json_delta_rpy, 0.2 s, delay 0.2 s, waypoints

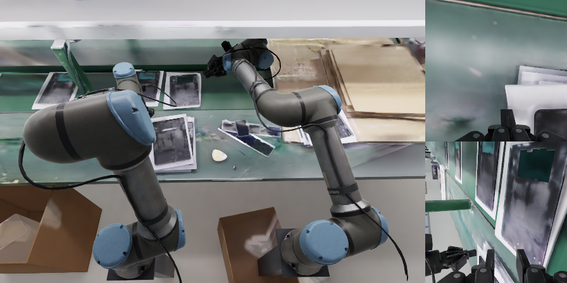R 806 35 119, -25 86 -45, 12 -44 -89, 26. L 554 331 52, 0 0 -100, 16 -99 0, 0. Camera -115 15 941, 53 0 -85, -2 -100 -1

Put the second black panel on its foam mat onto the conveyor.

{"right": {"position": {"x": -0.7, "y": 0.1, "z": -0.2}, "rotation": {"roll": 0.0, "pitch": -0.1, "yaw": 0.0}, "grip": 0.29}, "left": {"position": {"x": 1.3, "y": -1.4, "z": -2.9}, "rotation": {"roll": 0.0, "pitch": -0.1, "yaw": -0.1}, "grip": 0.00}}
